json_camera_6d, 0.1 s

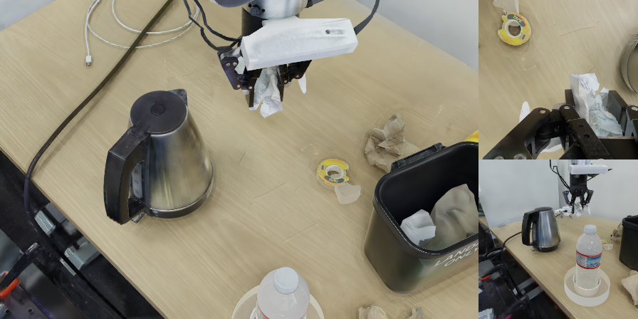R 37 -96 845, -2 63 77, -97 19 -18, 40. Camera 792, 0 -58 -82
{"arm": {"position": [0.037, -0.096, 0.845], "rotation": [0.261, 0.749, -0.609, -0.965, 0.189, -0.180], "gripper": 0.040}}

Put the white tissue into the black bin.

{"arm": {"position": [0.092, -0.088, 0.784], "rotation": [0.385, 0.739, -0.553, -0.922, 0.280, -0.269], "gripper": 0.001}}
